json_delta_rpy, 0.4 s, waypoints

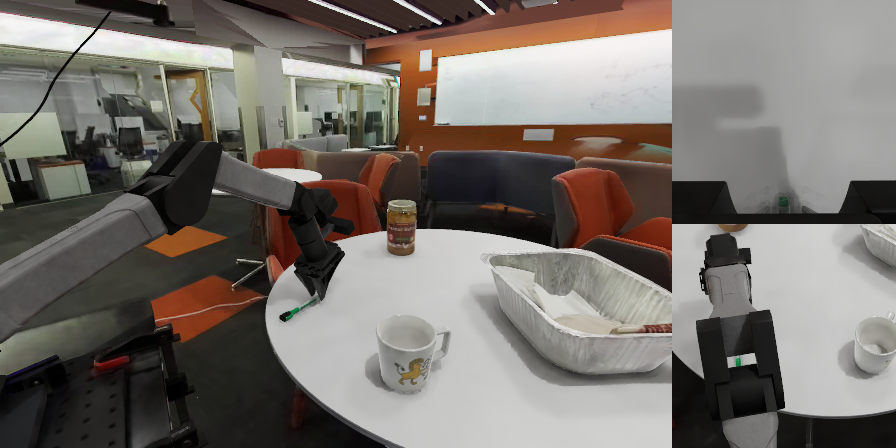R 531 213 19, 37 12 -92, 29 -96 0, 28. Camera 204 -413 419, 50 81 -31, 84 -53 -3

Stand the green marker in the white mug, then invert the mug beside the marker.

{"arm": {"position": {"x": -1.4, "y": -0.1, "z": -7.4}, "rotation": {"roll": 0.0, "pitch": 0.1, "yaw": 0.0}, "grip": 0.39}}
